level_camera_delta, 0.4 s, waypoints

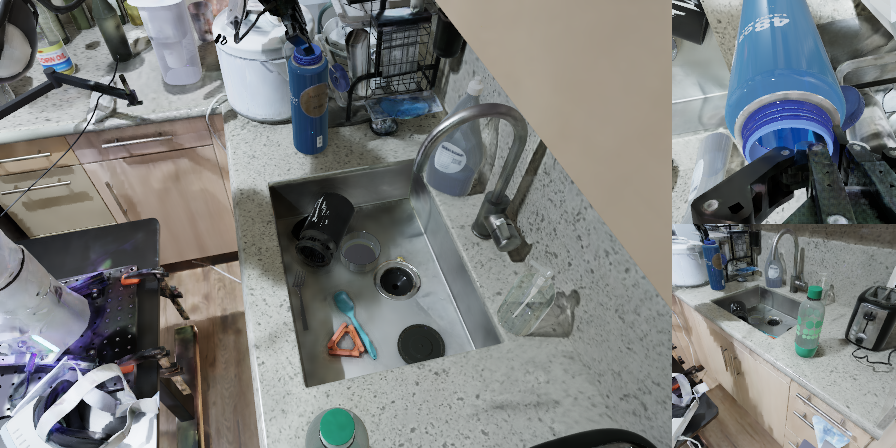R -62 551 943, 40 91 8, -5 -7 100, 10. Camera 822, 0 79 62, 100 0 0

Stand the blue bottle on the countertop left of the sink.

R499499498499500500518
